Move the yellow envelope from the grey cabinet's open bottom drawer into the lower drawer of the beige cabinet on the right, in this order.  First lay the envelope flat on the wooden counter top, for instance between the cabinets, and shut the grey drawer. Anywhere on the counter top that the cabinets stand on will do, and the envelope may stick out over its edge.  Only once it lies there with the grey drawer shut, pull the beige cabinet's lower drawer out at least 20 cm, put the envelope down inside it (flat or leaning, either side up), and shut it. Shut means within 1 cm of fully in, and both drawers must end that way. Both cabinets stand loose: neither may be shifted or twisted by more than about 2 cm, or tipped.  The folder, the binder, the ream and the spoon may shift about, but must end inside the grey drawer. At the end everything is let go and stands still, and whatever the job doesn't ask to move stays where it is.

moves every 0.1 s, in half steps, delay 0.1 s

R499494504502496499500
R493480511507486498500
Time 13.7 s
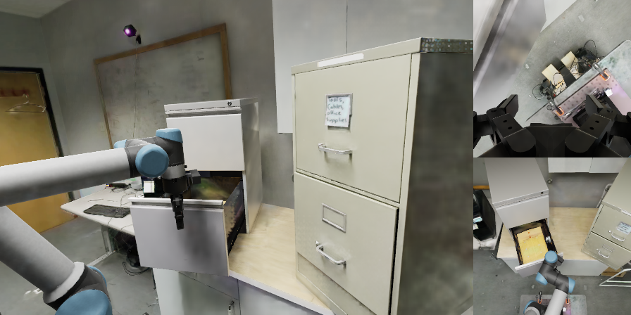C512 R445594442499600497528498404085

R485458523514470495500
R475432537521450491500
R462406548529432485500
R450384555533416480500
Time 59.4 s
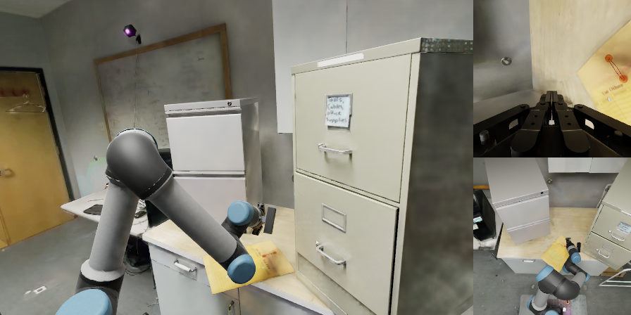C512 R519622490532553579471584455002

R572462285510538509499
R562458260512542508499
R549458248512546508499
R533468299511536505499
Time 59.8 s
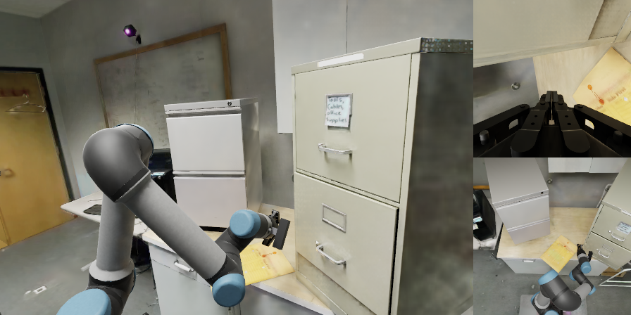C512 R529617461543551574460585465002

R523466289511540505499
R512468292513540504499
R502470289513542504499
R494472303513540504499
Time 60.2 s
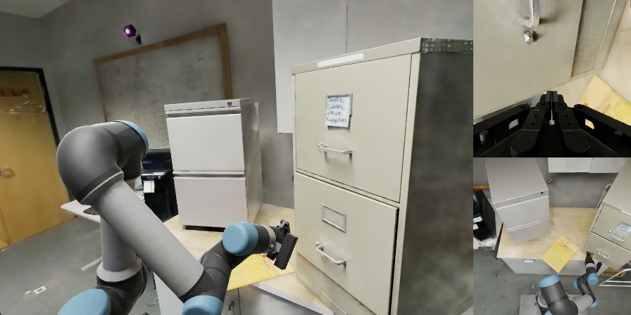C512 R533613435554549569454585476002

R488478333512534501499
R488484376510526501499
R491490421506518500499
R493494457504510501499
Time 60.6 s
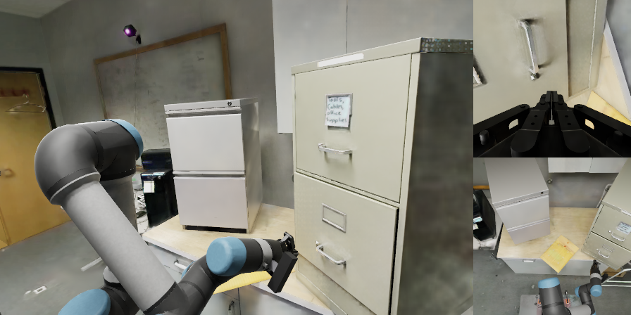C512 R533610414563546562450586488002

R496498478
R496500491
R497500497
hold
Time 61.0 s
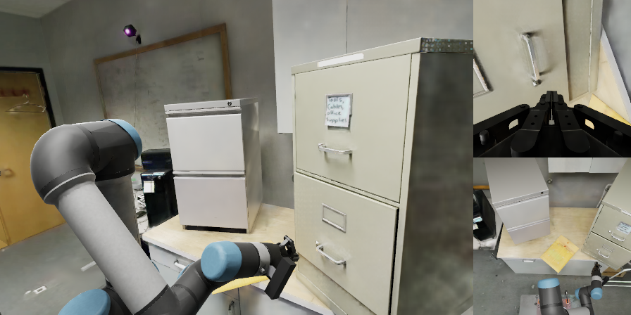C512 R532609410565545561450586490002

hold
hold
hold
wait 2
R513500499498498499530
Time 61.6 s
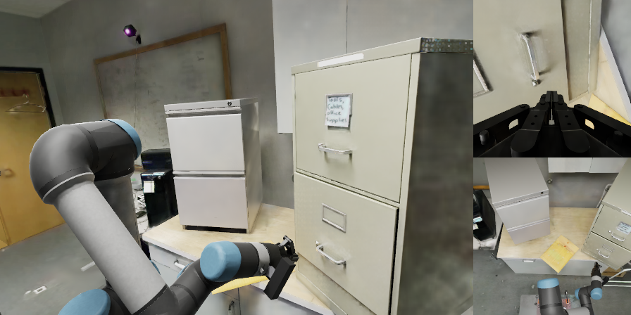C512 R532609410565545561449586491002

R525500499498494501530
R535502499496492501530
R544502500495490503530
R548502499495488503523
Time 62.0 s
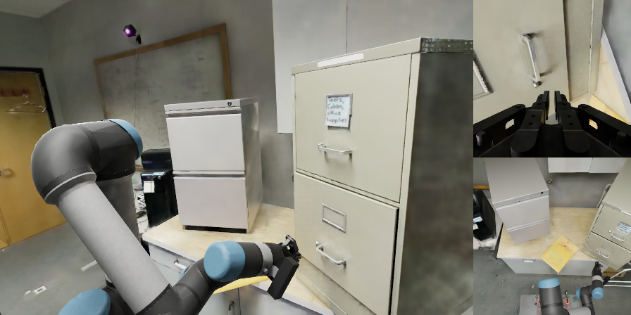C512 R534609410564546562449586489017

R550502499495488505508
R550502499495488505500
R550504499493488504500
R550504499493488504500
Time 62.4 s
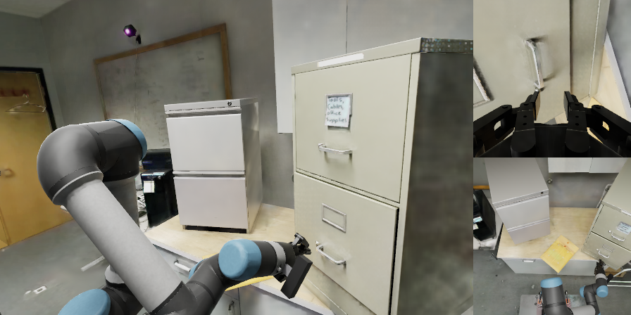C512 R539609410560548564449584485032

R552504500493488502500
R539502500495492503500
R539504502495492503500
R537504502497492503500
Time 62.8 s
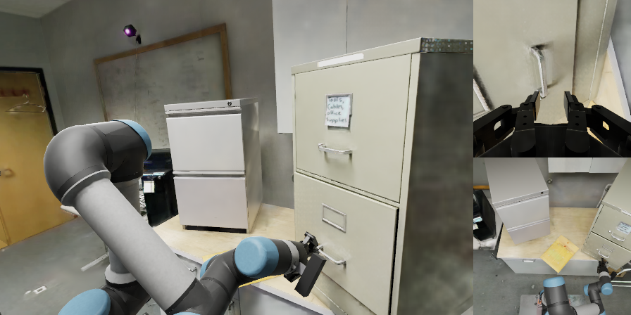C512 R545609409557551565448583480032

R532504503497494503500
R532506505498494501500
R531508507498494501500
R529508508498494501500
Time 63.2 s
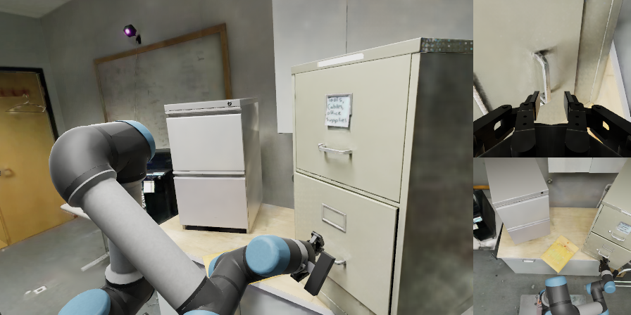C512 R549610410555552566448583478032

R528510510
R524510511
R522512512
R520512512
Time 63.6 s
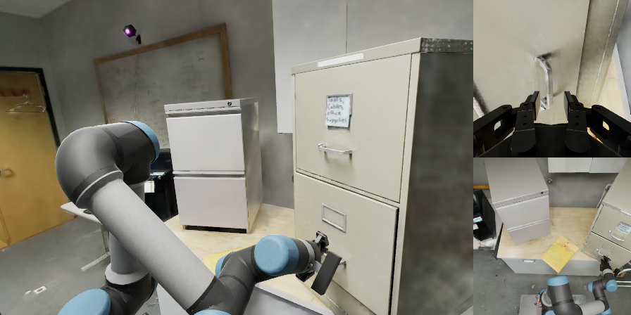C512 R552611411553553567448582476032

R517510513
R515510512
R513510512
R512508510
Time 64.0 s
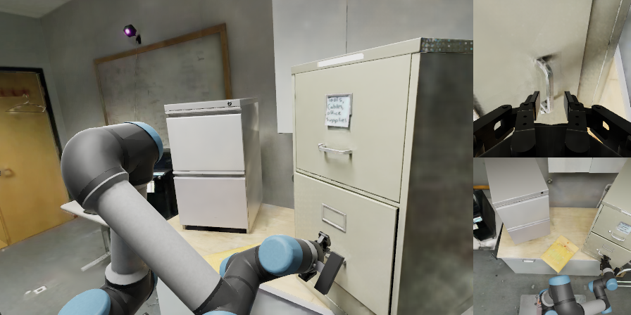C512 R553612412553553567448582476032

R510508509
R510508509
R509506507
R509506507
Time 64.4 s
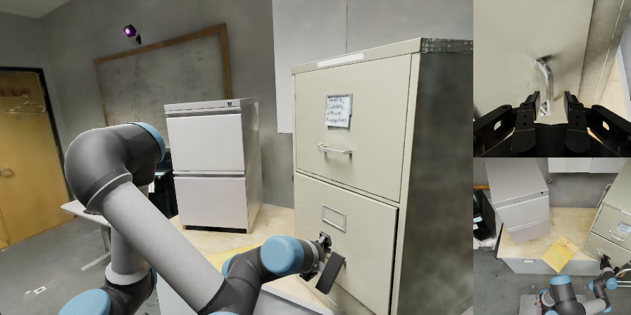C512 R554613413553553567448582476032

R509506507
R509506507
R509506507
R507506506
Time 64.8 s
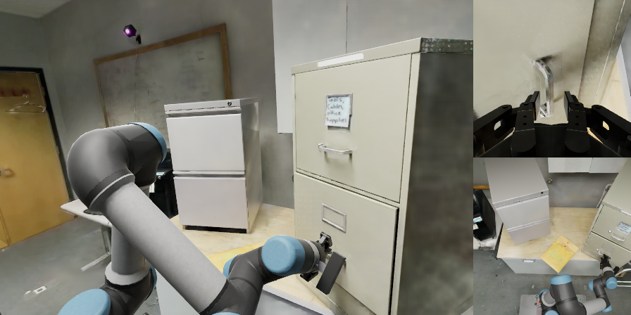C512 R555613414553553567448582476032

R507506506
R507506506
R508506508
R508506508
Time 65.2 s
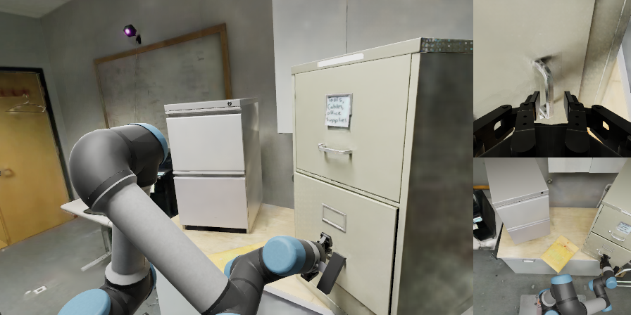C512 R555614414553553567448582476032

R508504508
R507504506
R505502504
R504502501
